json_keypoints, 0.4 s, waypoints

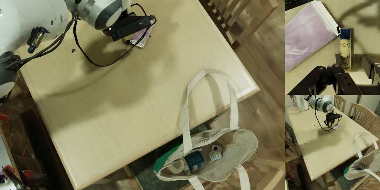R 674 183 16, -1 1 -100, -100 1 1, 39. Camera 486 -347 1032, 14 25 -96, 88 -47 0
{"arm": {"points": [675.4, 182.5, 136.0, 703.7, 183.2, 15.6, 644.3, 183.5, 16.3]}}

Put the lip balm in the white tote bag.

{"arm": {"points": [678.0, 185.2, 131.8, 706.6, 185.8, 11.4, 646.6, 186.1, 12.1]}}
